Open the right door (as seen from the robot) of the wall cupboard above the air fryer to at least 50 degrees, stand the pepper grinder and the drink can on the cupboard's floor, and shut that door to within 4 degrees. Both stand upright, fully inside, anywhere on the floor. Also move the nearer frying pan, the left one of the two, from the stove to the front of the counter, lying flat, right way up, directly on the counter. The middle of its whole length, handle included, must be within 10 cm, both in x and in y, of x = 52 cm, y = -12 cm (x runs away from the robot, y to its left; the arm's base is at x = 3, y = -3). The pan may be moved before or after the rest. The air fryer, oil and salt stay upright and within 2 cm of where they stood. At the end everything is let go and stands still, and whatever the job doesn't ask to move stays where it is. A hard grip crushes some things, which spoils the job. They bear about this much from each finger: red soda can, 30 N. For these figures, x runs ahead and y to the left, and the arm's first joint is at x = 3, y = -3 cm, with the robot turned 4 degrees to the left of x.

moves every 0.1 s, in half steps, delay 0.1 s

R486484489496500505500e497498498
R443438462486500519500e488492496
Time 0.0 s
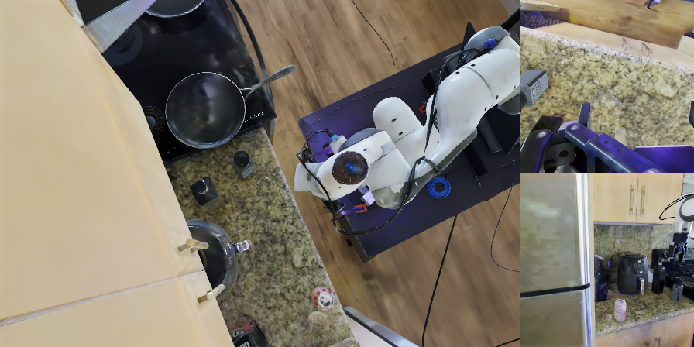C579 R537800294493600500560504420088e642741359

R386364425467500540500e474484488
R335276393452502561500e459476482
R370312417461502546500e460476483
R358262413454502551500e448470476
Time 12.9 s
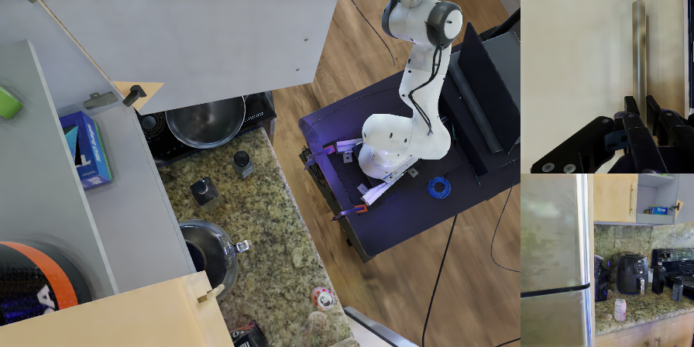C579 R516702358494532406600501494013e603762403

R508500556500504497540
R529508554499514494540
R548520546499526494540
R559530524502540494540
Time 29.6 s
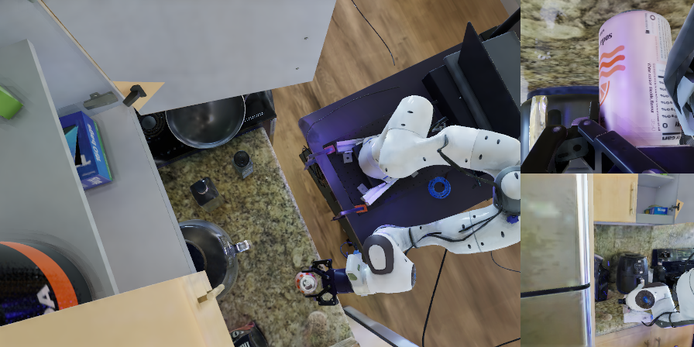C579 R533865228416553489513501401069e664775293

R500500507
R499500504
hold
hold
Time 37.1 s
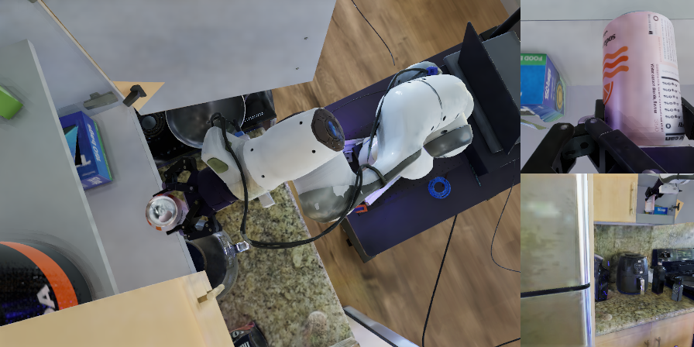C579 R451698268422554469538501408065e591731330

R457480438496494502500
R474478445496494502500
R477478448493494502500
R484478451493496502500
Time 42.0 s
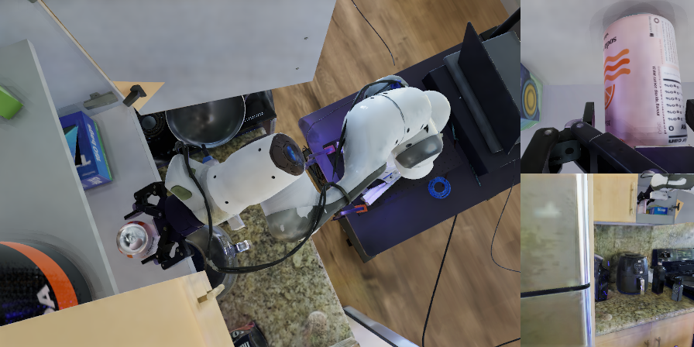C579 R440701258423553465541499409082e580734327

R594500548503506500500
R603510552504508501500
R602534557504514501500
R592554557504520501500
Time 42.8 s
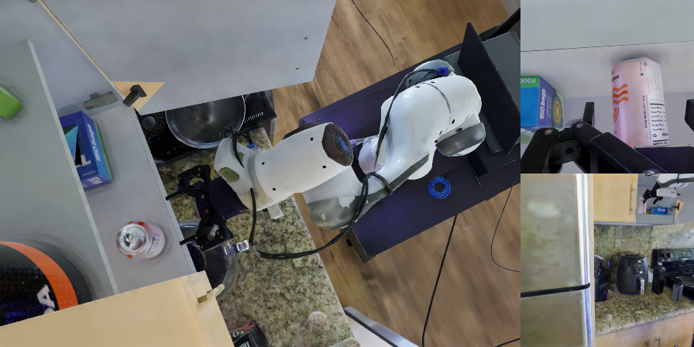C579 R459705268421555473531498405082e603730332

R539542532504516505500
R532532527504514505500
R529528524504512505500
R528524523504512505500
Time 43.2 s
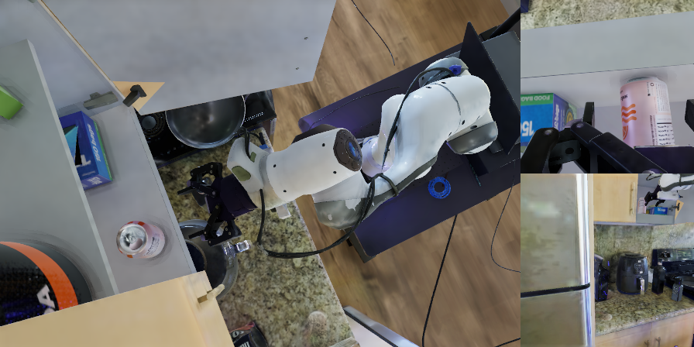C579 R461709270420555476527497404082e608729333

R526522522504512505500
R527522520505512506500
R527522520505512506500
R524518518505510506500
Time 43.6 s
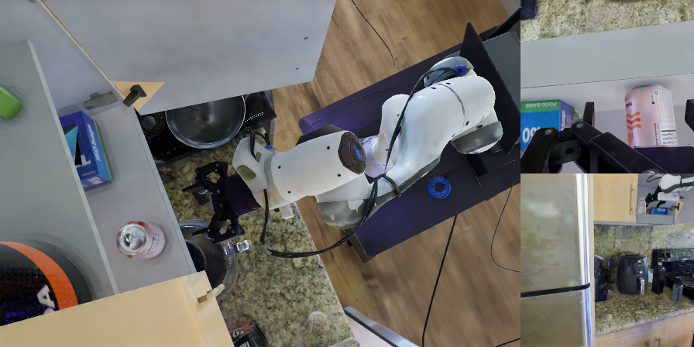C579 R463711272419555478524497403082e611730334

R522514517504508505500
R518510516504508505500
R515508514504508505500
R515508514504506505500
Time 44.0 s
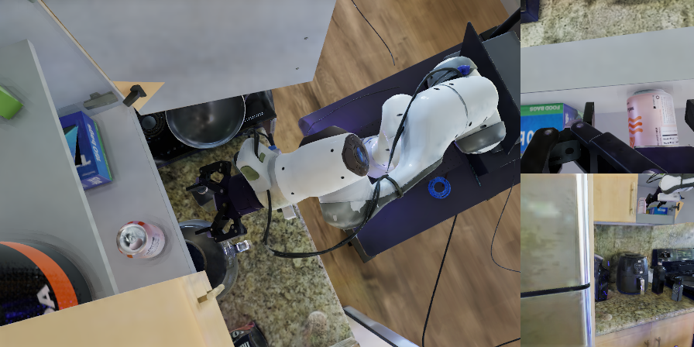C579 R464712272419555480523497403082e613730334

R514508511504506505500
R516510509504504505500
R512510507
R508508506
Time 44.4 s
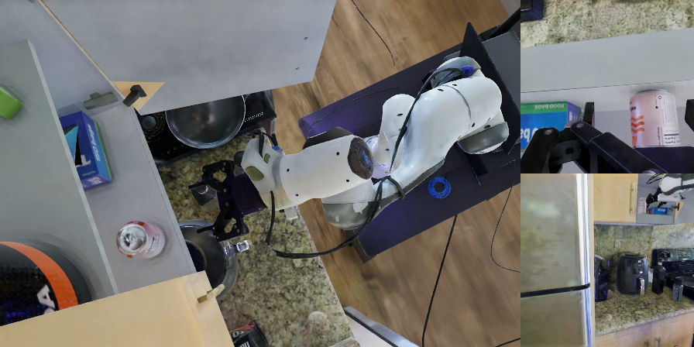C579 R466712273417554482521499402082e615730334

R502504504
R496500502
R493498500
R492498497
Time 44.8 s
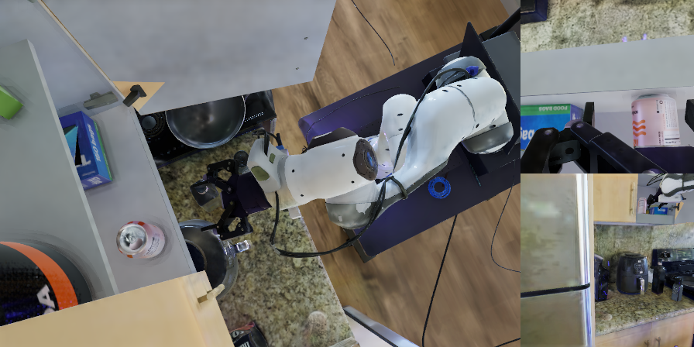C579 R466713274417553483520500402082e617730334

R494498495
R494498495
R494498495
R494498495
R494498495
R494498495
R498500493e494500498
R505508486498502499500e501500496
R518520473496506499500e514502491
R533538460494510498500e531506486
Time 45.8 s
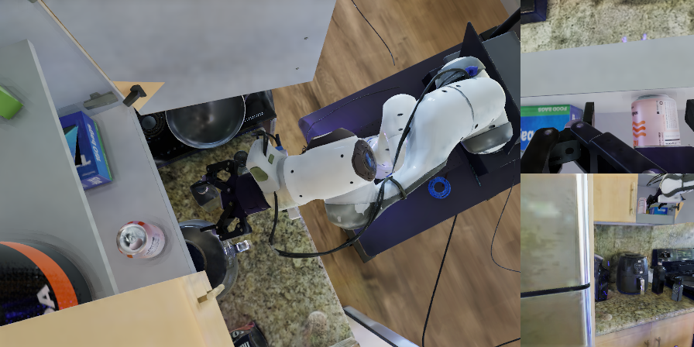C579 R466714273417553483520499402082e617730333

R547560450491512498500e548510479
R561584448493516500500e570516473
R575608454493522500500e591522466
R587634460494528501500e608530456
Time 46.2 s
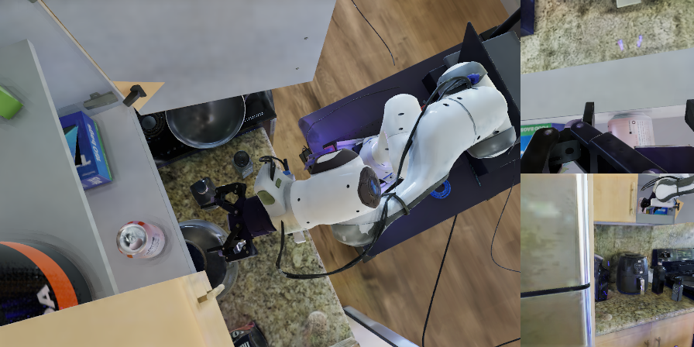C579 R470722263417554483516494401082e619731330

R590660470498532503500e618540446
R587684488499536504500e624550435
R577708510502540507500e622560424
R566724539506544509500e619570414
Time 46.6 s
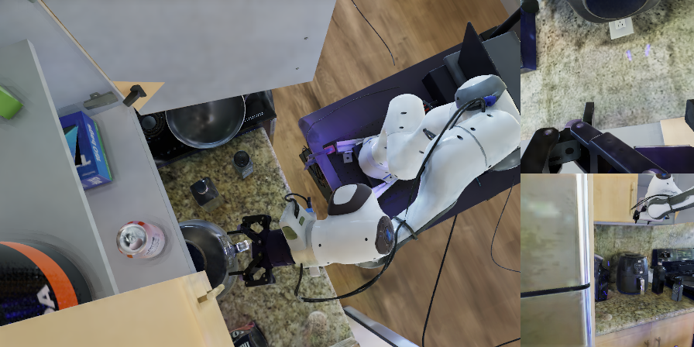C579 R483749251417555493501489401082e631735322

R553736570509548512500e612580404
R542738604510550513500e604590398
R533734640514552515500e593600392
R526720672517554518500e584606391
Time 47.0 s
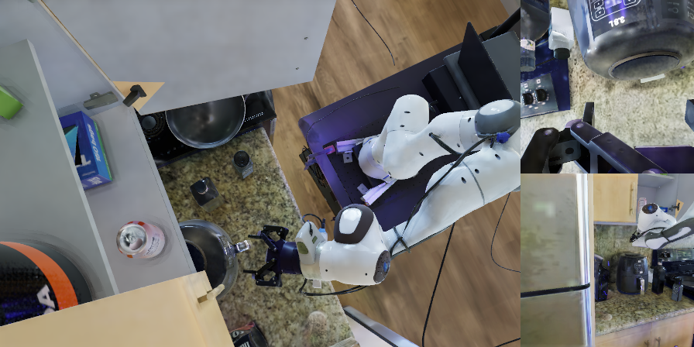C579 R489788256417555512481492402082e642743310

R522700697517554520500e574612391
R522674714519552522500e564616395
R523644722520548523500e554616401
R526612722521544526500e544612411
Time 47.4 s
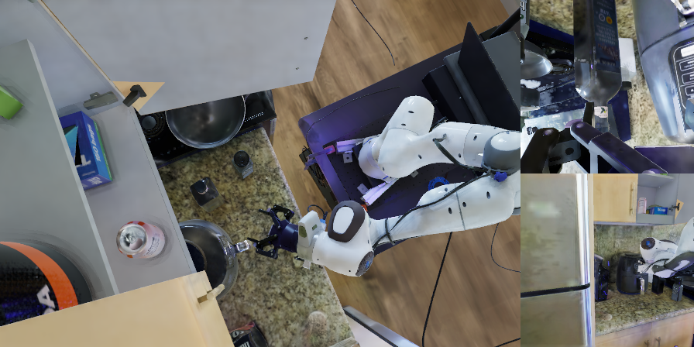C579 R493823281422551536457497410082e647754297

R525582709519540524500e538606423
R526554685518534523500e531596436
R522528651517526520500e527584448
R514504608514518518500e525568464
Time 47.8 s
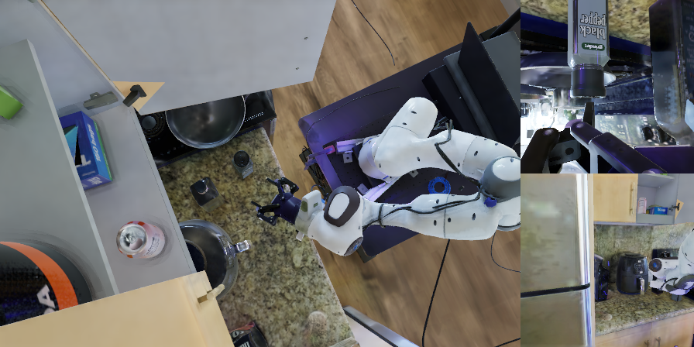C579 R497837305427545551443500418082e649763288

R507486570511510516500e522552477
R500476543508504513500
R499474532506502509500
R500476527506502509500
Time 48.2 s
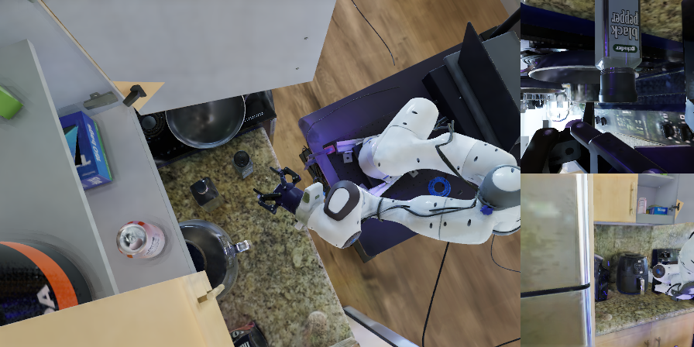C579 R498840313428541556439501421082e650767285

R500476527506502509500
R500476527506502509500
R499476524504502508500
R498480519504502508500
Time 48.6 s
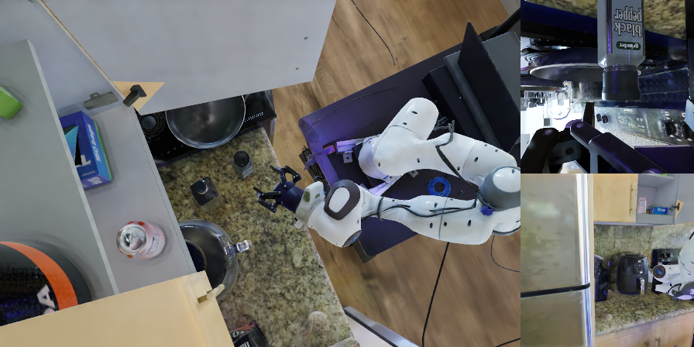C579 R498839314428539557439501421082e650768284

R498486509
R500494503
hold
R502506497
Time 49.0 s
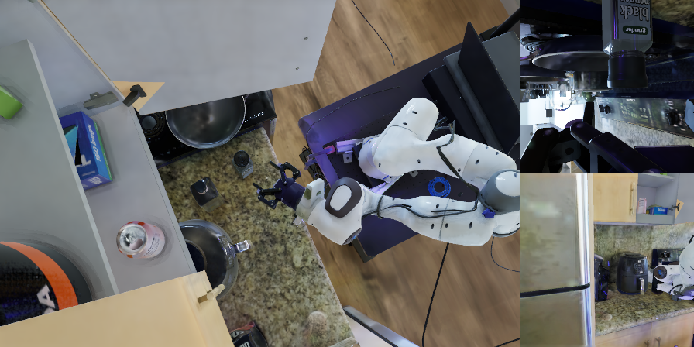C579 R497836317427535558438500422082e652771283

R504508495
R504508495
R504508495
R502508497
R502508497
R502508497
R502508497
R502506497
R502506497
R502506497
R502504497
R501504498
hold
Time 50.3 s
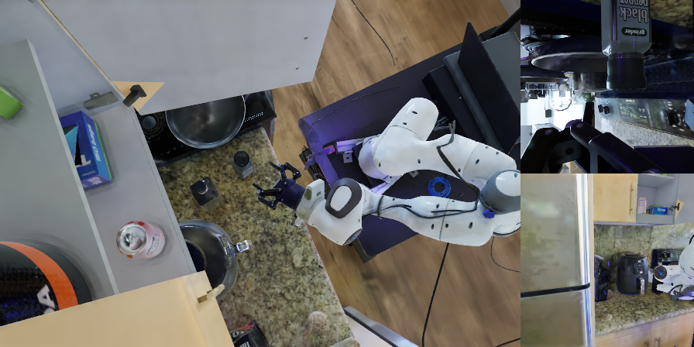C579 R498837316426536558438500421082e652771284

hold
hold
hold
hold
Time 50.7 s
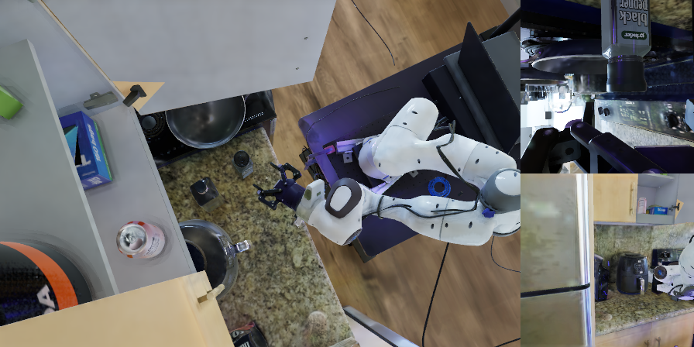C579 R498837316427536557438500421082e651771283

hold
R478508519500500500492
R458520536500500500492
R439532552500500500492
R430536560
R431532558
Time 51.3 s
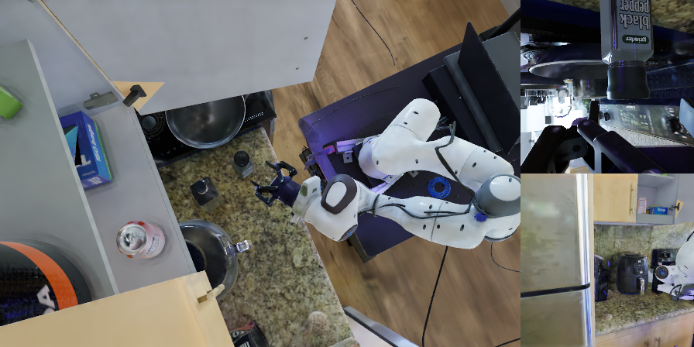C579 R494840319427539557438499421074e646771279

R446514539508500503500
R451506528509498504500
R458500519510496507500
R461500518510496507500
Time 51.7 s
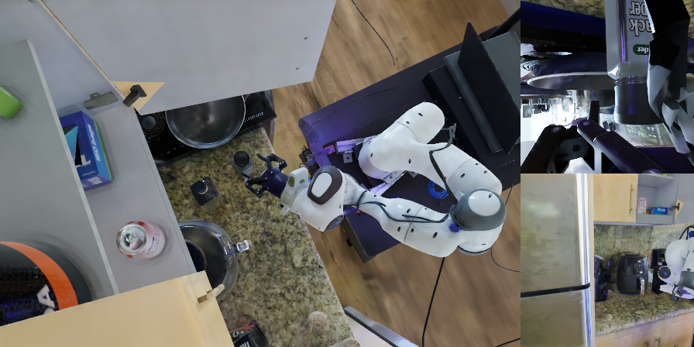C579 R487846326429542557437498423074e633773271

R464498521511496508500
R466498522512496507500
R469498522511496506500
R469498522511496506500
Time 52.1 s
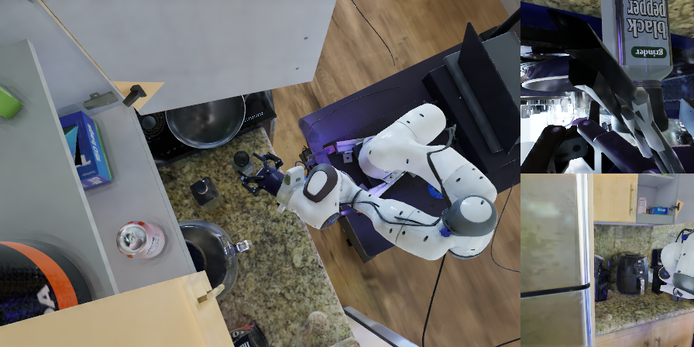C579 R485847327429541557437498422074e630775269

R470498520511496506500
R470498520511496506500
R475498516511496506500
R479496514511496506500
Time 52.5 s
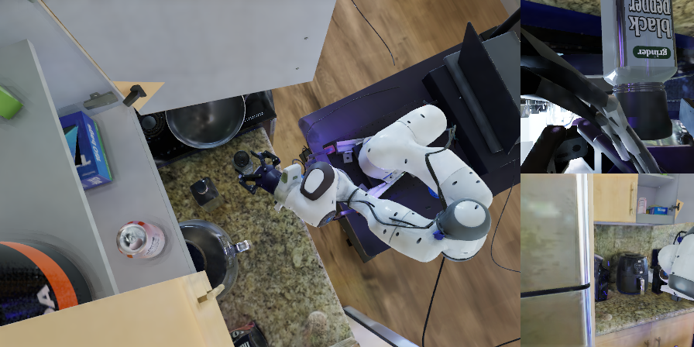C579 R483848329428541557437498422074e627777267

R483494512511496506500
R484494511509498504500
R486494509509498504500e490534483
R486494509509498504500
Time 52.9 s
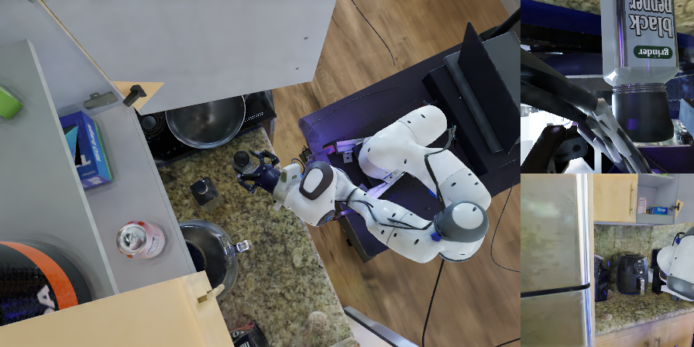C579 R482848329428540557437498422074e626778266

R486494509509498504500
R488492509508498503500
R492492507505498504500
R496494502
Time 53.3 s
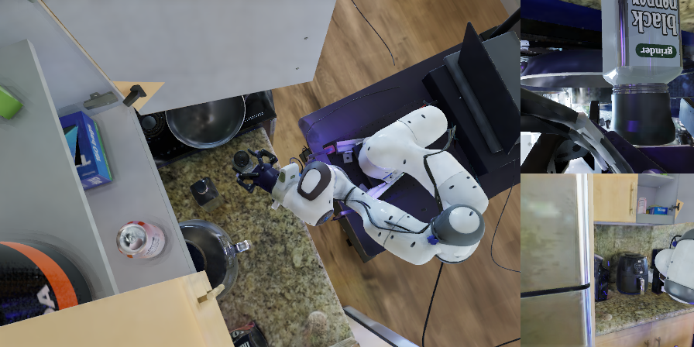C579 R481847330427538558438500422074e624781264

hold
hold
R504502498
R504502498
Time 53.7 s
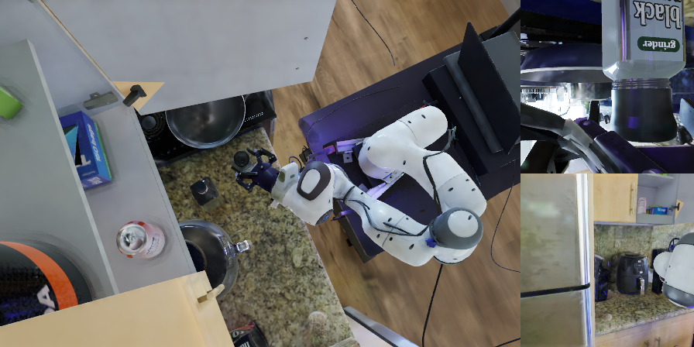C579 R480847331427536558438500421074e624784263

R504502498
R504502498
R504502498
R504502498
R504502498
R504502498498500499460
R504502498498500499460
R504502498498500499460
R504502498498500499460
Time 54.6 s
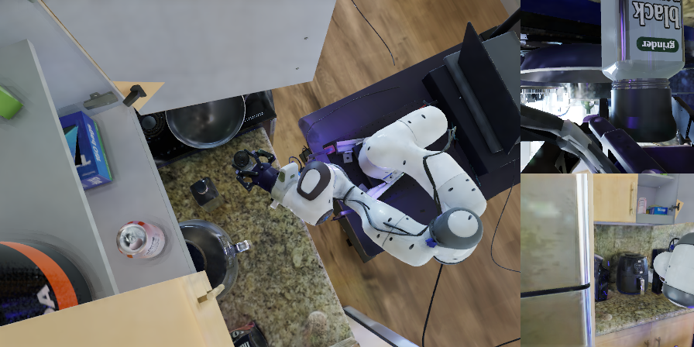C579 R480847331426536558438500421054e624784263

R504502498498500499460
R506502499498500499460
R504502501500500497460
R503502502
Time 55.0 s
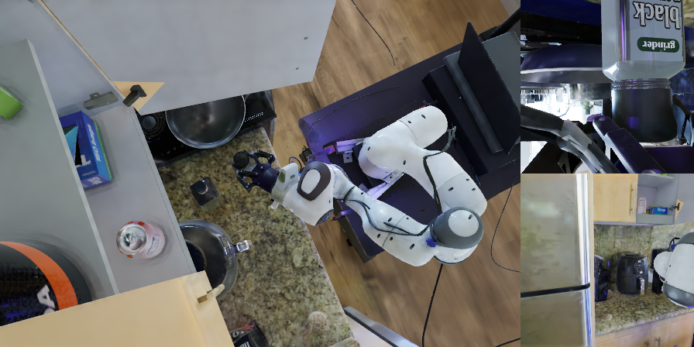C579 R480847330426536557439500421054e624783264

R505502504
R505502504
R503502502
R503502502
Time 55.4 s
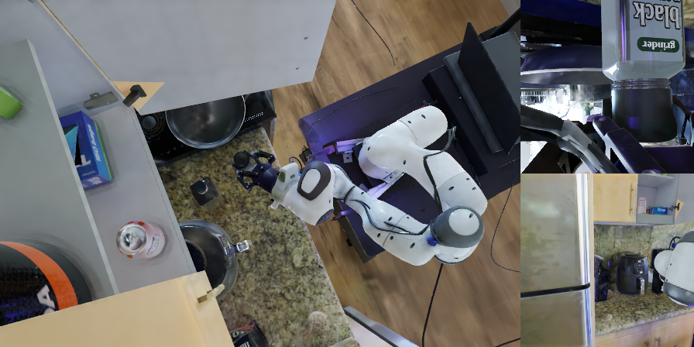C579 R480847330426537557439499421054e625782264

R503502502
R502502504
hold
R504480501
R507458498
R509432494
R510414490
R510418487
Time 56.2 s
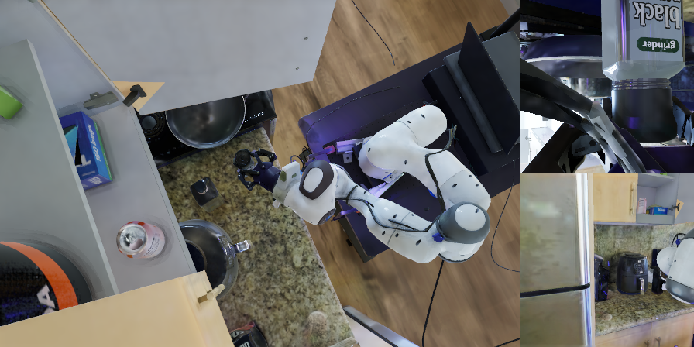C579 R481839330427536558439501421054e628778267

R510430487
R504454491
R498470493
R492480497
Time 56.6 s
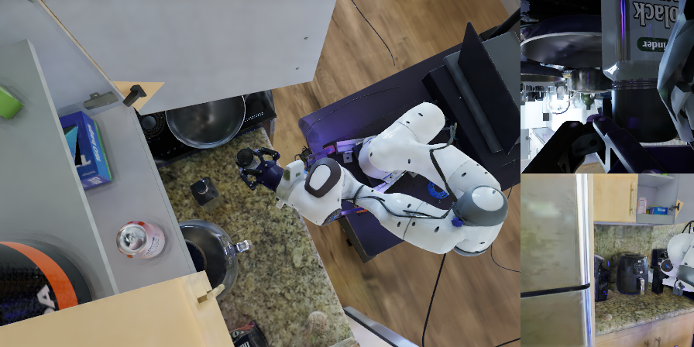C579 R484833329427539557439501421054e633770273

R490480497
R487476498502502507490
R488476496502502507490
R488476496502500507490
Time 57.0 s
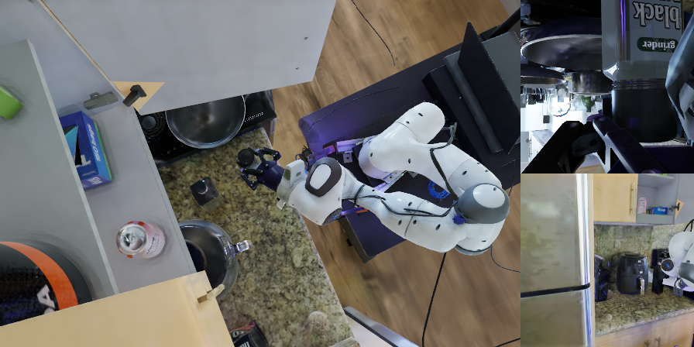C579 R484833329428539557438501421054e633769273

R486478495501500506490
R491482496
R493486500
R496492502
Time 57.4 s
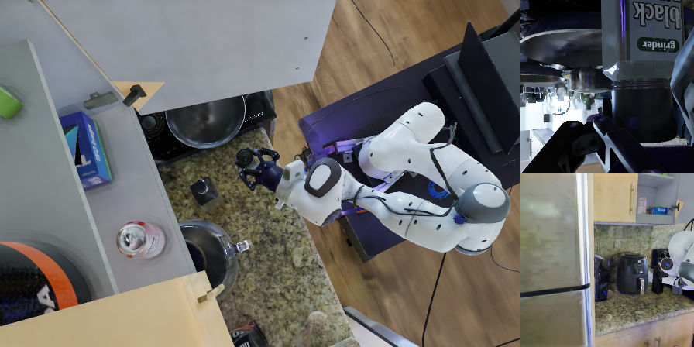C579 R483831328427538557438500421054e633769274

R498494503
R498496503
R498496503
R498498503
hold
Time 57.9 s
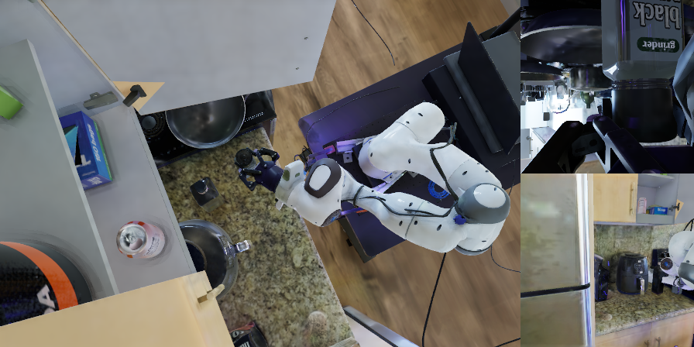C579 R483830328427537557438500421054e633770273

hold
hold
R500504500
R500504497
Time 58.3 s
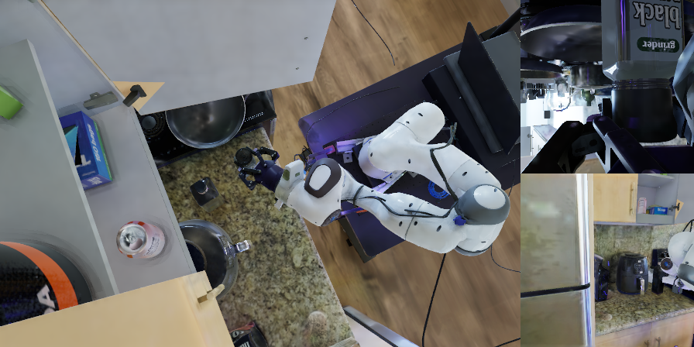C579 R482830329427537558438500422054e633770273

R500504497
R500504497
hold
hold
hold
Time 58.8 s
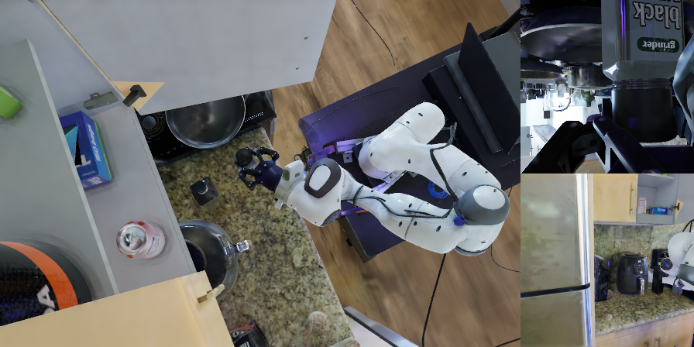C579 R483831329427537558438501421054e634770273

hold
R496462489499502502490
R492424481
R489382474500506500490
R492360467
R497360460496502492490
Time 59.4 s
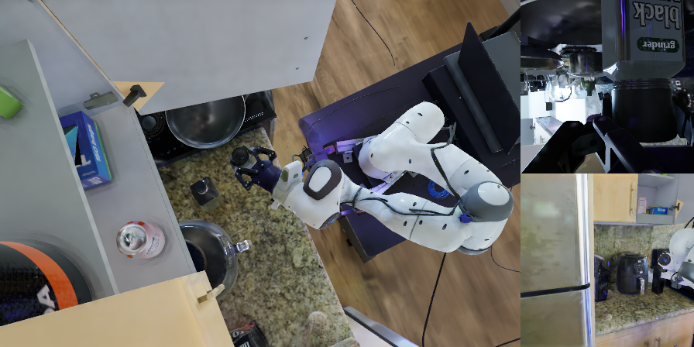C579 R479814326426531560436499423054e636768276

R498372459492500487490
R495382464492498484490
R490388467490496483490
R486388469492492484490
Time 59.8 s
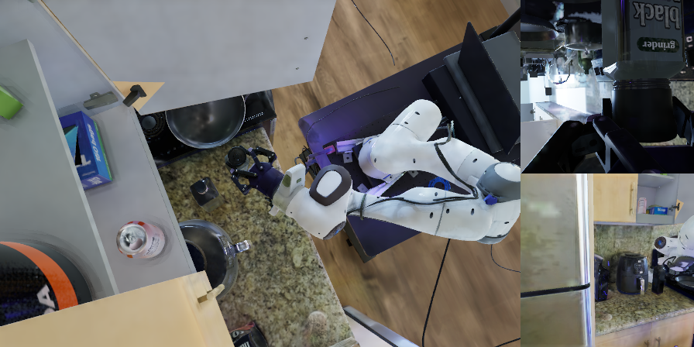C579 R479792320425529560437498422054e642762284

R482388471493490482490
R482388471493488482490
R479388472493486482490
R476388472492480481490
